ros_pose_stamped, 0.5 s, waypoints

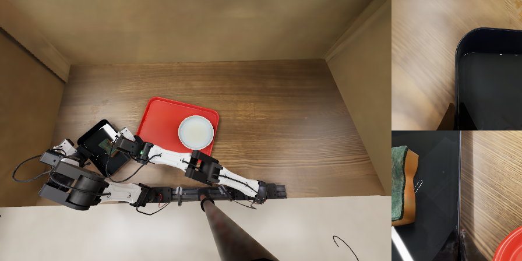R 250 369 40, 41 58 -70, 68 -71 -18, 3. L 217 587 34, 52 27 -81, 68 -70 20, 3. Camera 31 28 896, 31 0 -95, -3 -100 0
right_pose: {position: {x: 0.2503, y: 0.3689, z: 0.0400}, orientation: {x: -0.868, y: -0.313, z: -0.316, w: 0.219}}
right_gripper: {position: 0.0026}
left_pose: {position: {x: 0.2172, y: 0.5872, z: 0.0336}, orientation: {x: -0.871, y: -0.385, z: -0.306, w: 0.019}}
left_gripper: {position: 0.0027}

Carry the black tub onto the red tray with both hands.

right_pose: {position: {x: 0.2503, y: 0.3685, z: 0.0693}, orientation: {x: -0.872, y: -0.311, z: -0.308, w: 0.222}}
right_gripper: {position: 0.0003}
left_pose: {position: {x: 0.2168, y: 0.5870, z: 0.0630}, orientation: {x: -0.871, y: -0.384, z: -0.306, w: 0.017}}
left_gripper: {position: 0.0000}
